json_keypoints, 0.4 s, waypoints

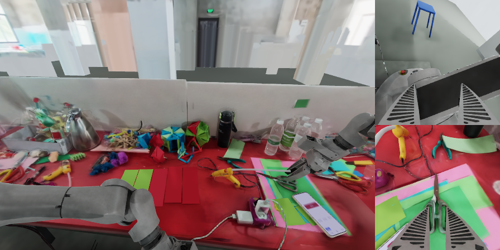R 543 -444 55, 20 38 -90, 88 -47 0, 35. L 110 -6 2, -51 -51 -69, -86 32 39, 100. Base. Camera 42 26 612, 87 0 -49, 0 -100 -1
{"right": {"points": [519.0, -489.4, 163.1, 518.8, -431.0, 54.7, 567.5, -456.9, 54.6]}, "left": {"points": [170.7, 55.0, 85.6, 58.5, 12.7, 25.8, 161.7, -25.5, -21.2]}, "base": [0.0, 0.0, 0.000]}

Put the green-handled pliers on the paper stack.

{"right": {"points": [601.0, -399.2, 175.4, 626.9, -336.1, 72.7, 669.1, -373.9, 75.8]}, "left": {"points": [171.0, 55.2, 85.6, 58.4, 13.0, 25.9, 162.2, -25.4, -21.3]}, "base": [-0.1, -0.2, 0.000]}
